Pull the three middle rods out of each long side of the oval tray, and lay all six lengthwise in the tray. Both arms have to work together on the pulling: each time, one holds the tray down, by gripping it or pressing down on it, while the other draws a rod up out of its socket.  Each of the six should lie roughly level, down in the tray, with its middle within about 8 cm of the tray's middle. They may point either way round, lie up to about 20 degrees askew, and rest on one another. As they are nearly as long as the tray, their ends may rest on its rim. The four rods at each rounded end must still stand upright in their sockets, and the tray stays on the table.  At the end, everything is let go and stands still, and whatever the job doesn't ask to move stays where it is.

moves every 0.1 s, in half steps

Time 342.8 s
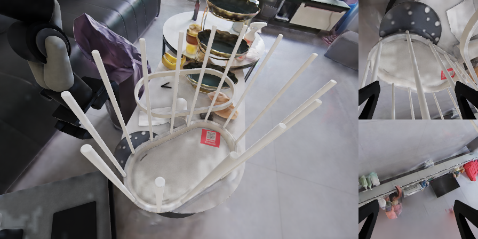C555 R493531197577559525503457590089e411563137 L466585304531595510534479591089e387532341

R502526486505500504500 L482508511493492508500
R506552473513500506500 L461520523485482521500
R506548475511500505500 L469514524487484515500
R505546478511500505500e486550525 L476510522488484513500
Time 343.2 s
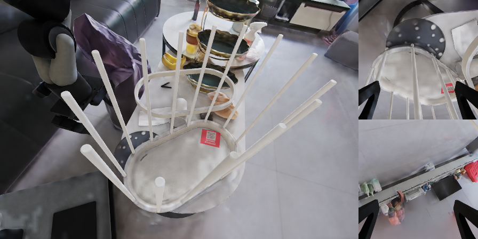C555 R493540193574560530504453588089e406568139 L460588307520598505528489595089e385535342

R507554477513500506500e486558531 L471514526484480518500
R508538475510502503500 L478514523487484515500
R507536477511502504500 L483508520488486513500
R508556480515500507500 L480510523484482518500
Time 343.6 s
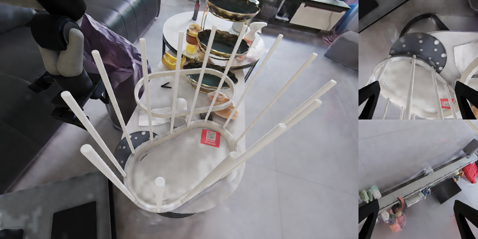C555 R495549189572561534505447585089e404575143 L456590311509600497517501599089e384537342

R507546479513502506500 L487510523488484513500
R507544483513502506500e492536527 L493504517488486513500
R513556485514502509500e495540530 L492500518482482517500
R511542487511504505500 L494504519488484513500
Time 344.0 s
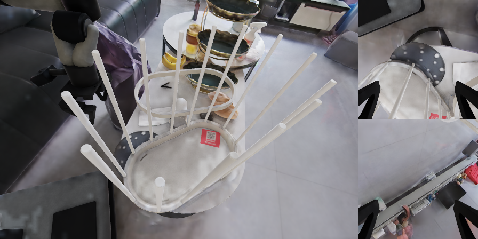C555 R497561185568562538509441580089e400581148 L454591315499599487504513599089e384537343

R511542493511504505500 L498498514490486512500
R516558497516502509500 L500494515484482516500
R511546497512502508500 L502496520489484513500
R513542500510504507482e505530525 L502490515489486513489e513468504
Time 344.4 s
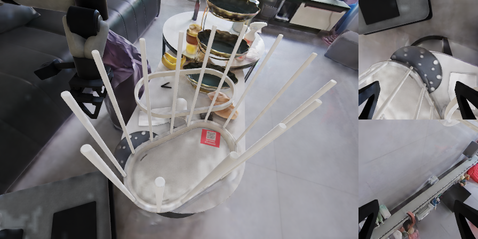C555 R499570185565563542513436576084e399585151 L454590318492597477491522597087e386535343

R518556502515504511482e509536530 L499488516486480519489e518456503
R516544501512504510492 L504484514490484512495
R518538502510506509486 L507476513489484509492
R525554508513508512486 L502476513485478514492
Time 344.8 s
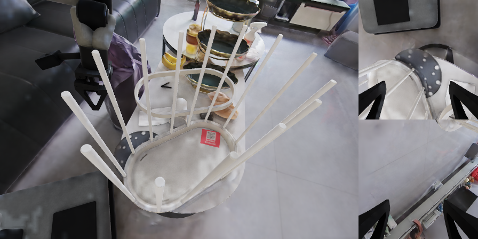C555 R502581187560566545520433571059e400589154 L454587321486593466477530592072e388528344

R519542506512506510493e509524524 L498488518492482512495
R521538507513508511486e513524525 L500480515491484510491e514456496
R527548513514508515486 L498474514485478514491e517444493
R520542510511506512493 L498478514491482510500
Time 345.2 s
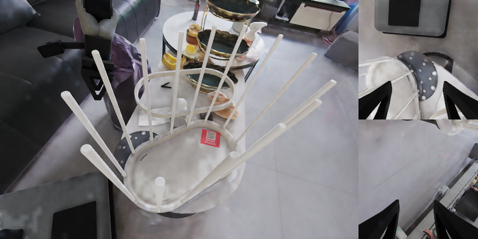C555 R506591190556567549528429565041e402593158 L453583324484588456461535585061e391520343

R521538513511508512486 L495476509489482509491
R526548525516510517486 L490470512482474511491
R518534516513506512493e517518520 L495478511489482507500
R519528514511506512486e519518521 L498476508491482503491
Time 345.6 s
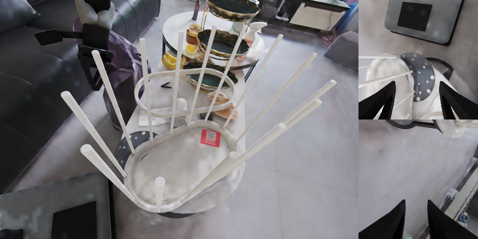C555 R509599194551568552538428558022e404595160 L452579326485583446447539575049e391513341

R525540527513508519486 L490472505483474507491
R524550537516506524481 L485472508481466507489
R523544532514508523489 L485472508482466505493
R523540534514506523500 L489474503483468501500
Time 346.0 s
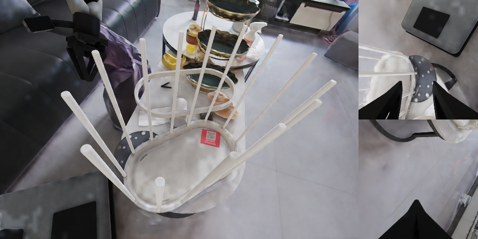C555 R513608201542570558551429549000e409597162 L448574327495574433431546556036e388507338

R522534538514506523500 L487480500483466501500e469478486
R521532534514506523500 L490486499483466501500
R518528535512506523500 L495486494482466498500
R515526534511508524500 L498496493484466499500
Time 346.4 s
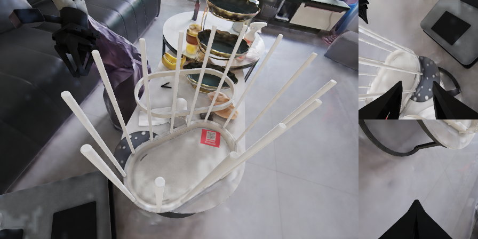C555 R516615209533571563564434540000e414598163 L446571327512565425420551531036e382502335

R514522536511506524500 L499500491483466501500
R512520535513506525500 L504504487483466501500
R510516537513506525500 L507506485483466501500
R506510542513506525500 L512508489485466502500
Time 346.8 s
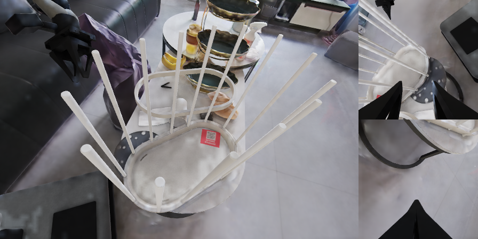C555 R518619216523571567576444533000e419599166 L447572325531555422415552504036e379500333

R505506544513506525500e525494493 L516512490485466502500
R505504544513504525500e531490489 L521516488482466503500
R508504540511504524500 L523518486482466503500
R512502542513504525500 L528516486482466503500
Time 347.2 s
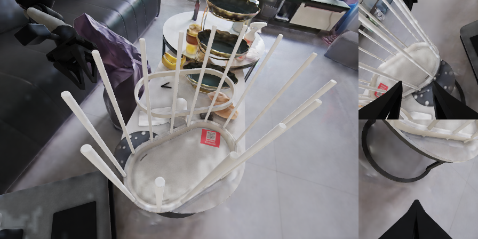C555 R519621223514569571585454527000e423599165 L451575323546548425416550480036e377500332

R510504547513502527500 L529516486482466505500
R514504550511502526500e545486497 L535514490481466507500
R513502552511502526500e550482495 L535516490481466509500
R518502550509502524500 L535518490481466509500
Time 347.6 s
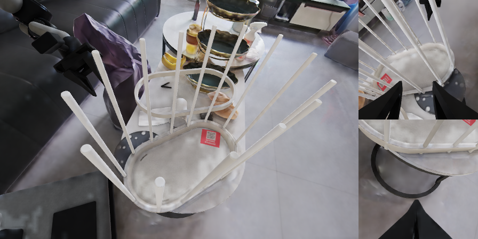C555 R520623235501564577593471523000e432597167 L460577320563540434423542452036e377500332

R522502551511502524500 L535520490478468510500
R518500562513500527500 L535518494478468510500
R518498562511498526500e559482520 L537516495478468510500
R518496562511498526500e559478519 L538516493476468511500
